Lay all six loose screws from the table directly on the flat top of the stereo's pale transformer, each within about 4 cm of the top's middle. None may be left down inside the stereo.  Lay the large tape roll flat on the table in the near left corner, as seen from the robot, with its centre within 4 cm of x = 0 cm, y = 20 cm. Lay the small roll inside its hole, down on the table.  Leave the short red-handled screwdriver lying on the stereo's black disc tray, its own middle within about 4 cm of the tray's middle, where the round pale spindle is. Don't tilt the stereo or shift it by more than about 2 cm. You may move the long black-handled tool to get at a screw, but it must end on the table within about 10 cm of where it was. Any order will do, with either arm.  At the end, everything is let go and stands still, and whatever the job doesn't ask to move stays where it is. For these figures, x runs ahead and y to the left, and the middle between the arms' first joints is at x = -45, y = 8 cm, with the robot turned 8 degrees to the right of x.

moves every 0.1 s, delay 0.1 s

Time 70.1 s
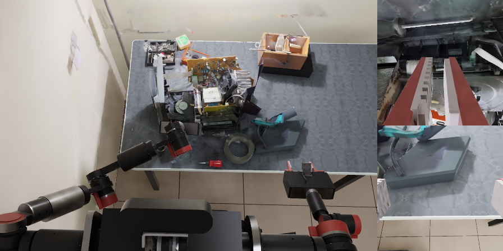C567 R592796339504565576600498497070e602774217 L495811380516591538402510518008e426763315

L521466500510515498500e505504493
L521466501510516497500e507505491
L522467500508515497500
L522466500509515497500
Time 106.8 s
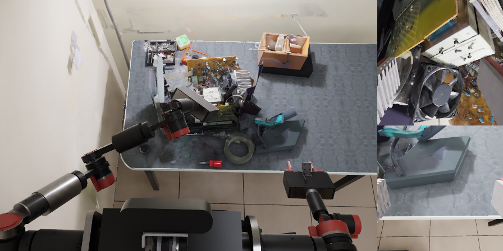C567 R592796339504565576600498497070e602774217 L512779387541579545423504563052e424751327

L497484473
L500497493
hold
hold
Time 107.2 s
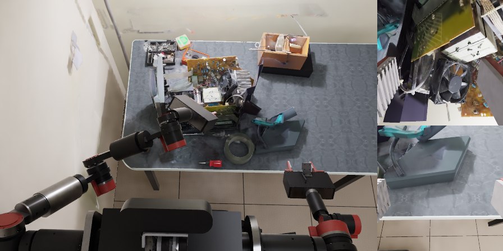C567 R592796339504565576600498497070e602774217 L512777383542579545423504563052e425754325

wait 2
L497499499499500499500e499502499
L489498495496497497500e498509494
L477500490491493495500e497516488
L463502487487490493500e496523482
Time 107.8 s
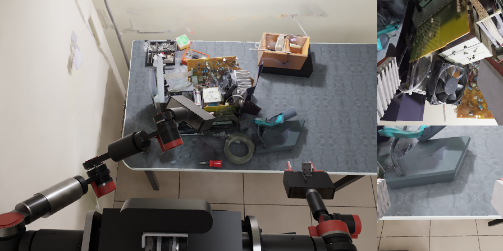C567 R592796339504565576600498497070e602774217 L504777380543581541419514557052e423759320

L449505484484488492500e495527477
L437511481482485492500e494529472
L428518475481483493500e494530468
L423524469481482494500e494529465
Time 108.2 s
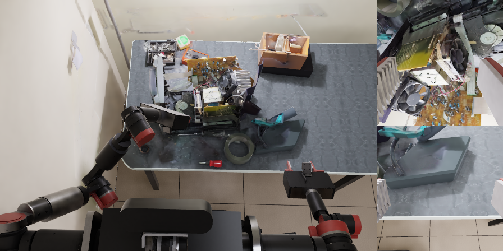C567 R592796339504565576600498497070e602774217 L477782372544585529412535531052e421770310

L423527464482482495500e495526464
L429527460483483496500e496522466
L440525460485485497500e496517470
L455519466489488498500e497512477
